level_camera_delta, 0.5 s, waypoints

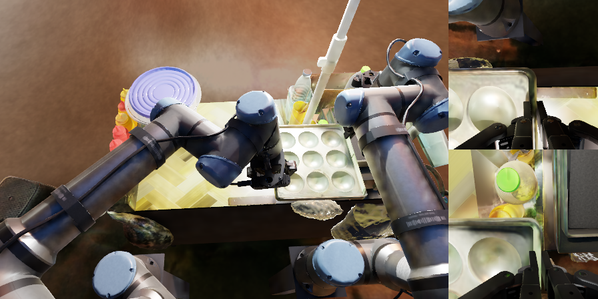R 371 686 454, -11 99 0, 99 11 2, 7. L 126 685 294, 25 96 -10, -97 25 -2, 8. Camera 984, -2 86 51, 100 2 0

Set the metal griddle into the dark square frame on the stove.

R660491543501500500493 L659493543500500499492
